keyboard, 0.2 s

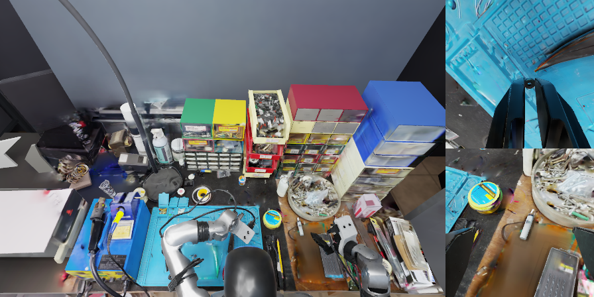R 342 772 300, -34 58 74, 93 7 37, 82. L 40 888 356, 12 97 21, -60 24 -76, 8. Camera 935, 0 76 65, 100 0 0

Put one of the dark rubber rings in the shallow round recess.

L> d35 f2 w29 i3 q5 l4 x8
